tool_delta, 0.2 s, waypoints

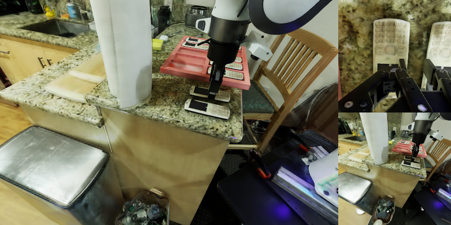R 152 298 434, 1 100 1, -26 1 -97, 32. Camera 335, 4 66 75, 100 -6 0

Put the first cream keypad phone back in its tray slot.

R494548505499500503540
